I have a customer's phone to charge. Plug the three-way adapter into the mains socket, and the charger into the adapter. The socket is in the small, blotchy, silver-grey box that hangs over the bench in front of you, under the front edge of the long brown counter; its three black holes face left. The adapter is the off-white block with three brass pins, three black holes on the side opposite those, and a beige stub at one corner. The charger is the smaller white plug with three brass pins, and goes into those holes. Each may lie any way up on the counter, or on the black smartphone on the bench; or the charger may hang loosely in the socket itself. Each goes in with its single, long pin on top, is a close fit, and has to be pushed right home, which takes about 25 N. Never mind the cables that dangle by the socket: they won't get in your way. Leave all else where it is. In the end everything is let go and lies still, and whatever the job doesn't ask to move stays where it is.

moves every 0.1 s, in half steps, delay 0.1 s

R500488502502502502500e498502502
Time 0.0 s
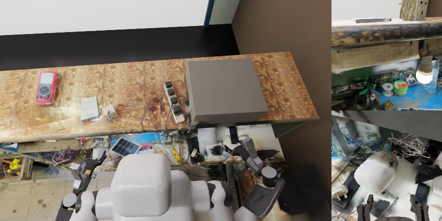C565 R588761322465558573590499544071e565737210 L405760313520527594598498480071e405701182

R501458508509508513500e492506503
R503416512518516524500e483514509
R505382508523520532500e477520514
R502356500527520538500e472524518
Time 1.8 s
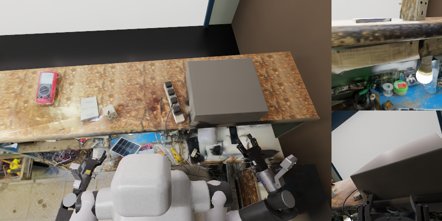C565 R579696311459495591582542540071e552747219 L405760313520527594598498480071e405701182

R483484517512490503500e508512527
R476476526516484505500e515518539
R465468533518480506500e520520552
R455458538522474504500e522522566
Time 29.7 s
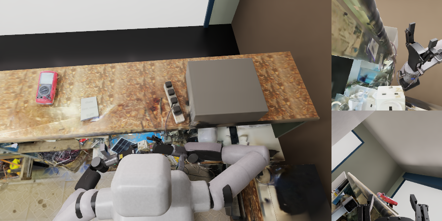C565 R472713306414449505541438567070e597709292 L467760314593475527520473406050e387737228

hold
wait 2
L505512506504502504490
L511524515509504509490
L518538528517506515490
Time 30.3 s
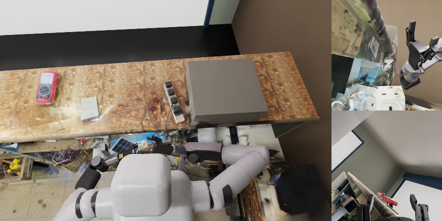C565 R472713306414449505541438567070e597709292 L468762315594478525520477405050e387738232

L523546536520508520490e502516566
L528544545519510518490e501514578
L529540541515512517490
L525530534511508513490
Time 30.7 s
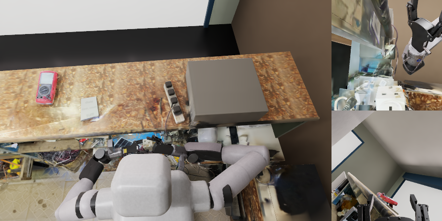C565 R472713306414449505541438567070e597709292 L473772323598488516515491402050e389741242

L524520528507506509490
L524516522505504506490e502500542
L521512518506504504490e497496540
L515512511504504504490
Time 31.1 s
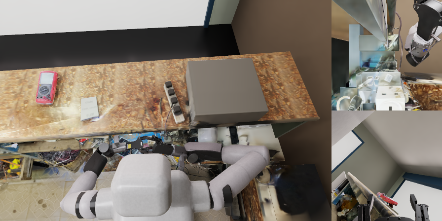C565 R472713306414449505541438567070e597709292 L477775327599492513512496401050e391743250

L511508511502502504490
L513506507502502502490
L511506507502502502490e496494524
L511506507502502502490e494492526
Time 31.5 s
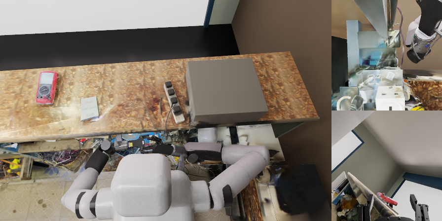C565 R472713306414449505541438567070e597709292 L479776329599494512512498401050e391743254

L507508507504504504490
L507506507
L506502504
L504502500
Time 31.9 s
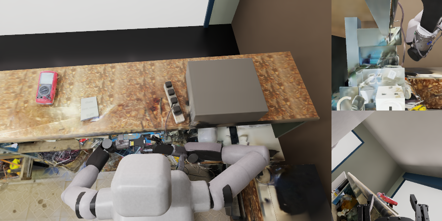C565 R472713306414449505541438567070e597709292 L480777330599495510510499401050e391742257

hold
hold
hold
L506500499
L508500497500504500490
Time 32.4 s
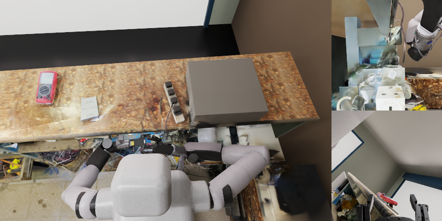C565 R472713306414449505541438567070e597709292 L481778330599496509509500400050e391742258

L504500498
hold
hold
hold
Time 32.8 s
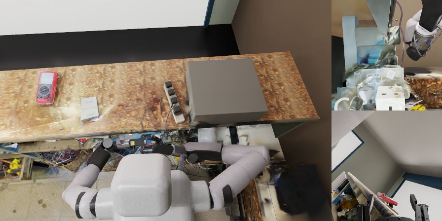C565 R472713306414449505541438567070e597709292 L481778330600496508508500400050e391742258

hold
L502500502
hold
L504500500
L506500501
L508500501e489490511
L508500501e489488513
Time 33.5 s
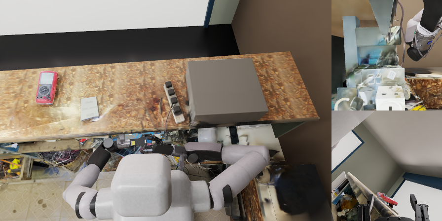C565 R472713306414449505541438567070e597709292 L483778331599495509509499400050e391742259

hold
hold
hold
hold
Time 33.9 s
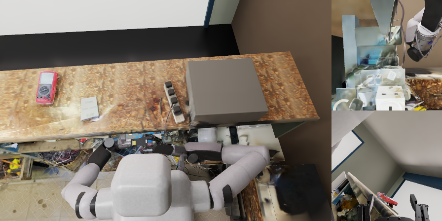C565 R472713306414449505541438567070e597709292 L483777331600495508508499400050e391741260

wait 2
L502498500
L506498501504498500490
L508500501
L506500501
L504500498
Le495494508
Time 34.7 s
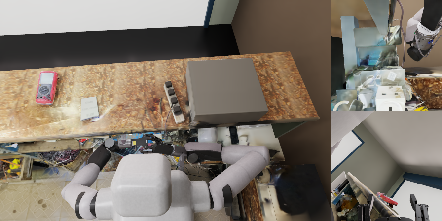C565 R472713306414449505541438567070e597709292 L484777331599496509509501400050e390741260

Le495494508
hold
hold
hold
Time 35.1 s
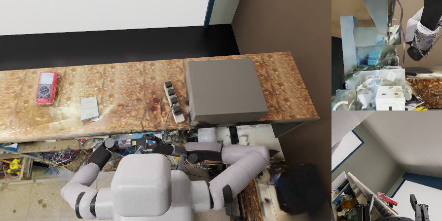C565 R472713306414449505541438567070e597709292 L484777331599496509509501400050e390741261

L504500500
L508498501
L508498501
L510498501
L508498501
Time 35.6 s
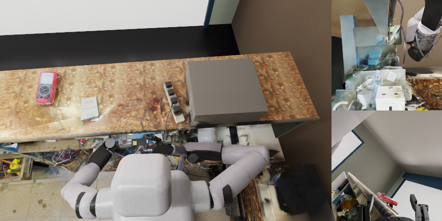C565 R472713306414449505541438567070e597709292 L485777331599496509509501400050e390741261

L504500500
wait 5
L502500500
L504500500
L506500501
